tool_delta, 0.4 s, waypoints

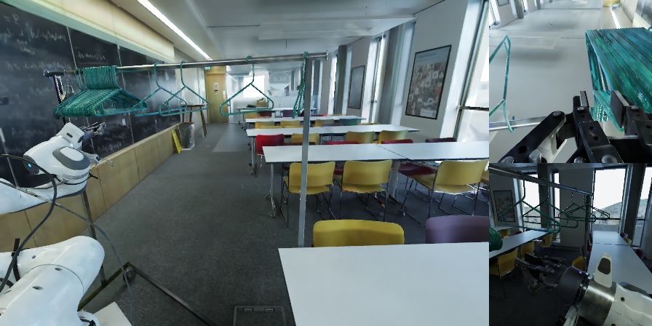R -643 126 1064, 17 -24 96, -98 0 18, 30. Camera 731, -1 29 96, 100 3 0

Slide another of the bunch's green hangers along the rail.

R502533525500500500501
